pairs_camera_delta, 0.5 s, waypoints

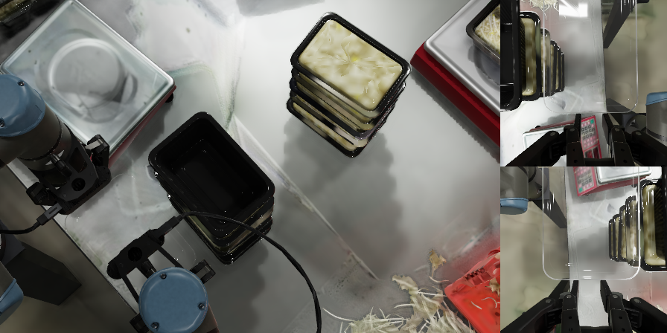R -117 194 1140, -11 12 99, 76 -63 16, 33. L -257 34 1180, 11 37 92, -76 63 -16, 33. Camera 1519, 0 -25 -97

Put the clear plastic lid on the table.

R: position x=-3 y=+35 z=+127 rotation rx=+0.1 ry=-0.3 rz=-0.7 grip=-1 | L: position x=-4 y=+39 z=+129 rotation rx=+0.0 ry=-0.2 rz=-0.6
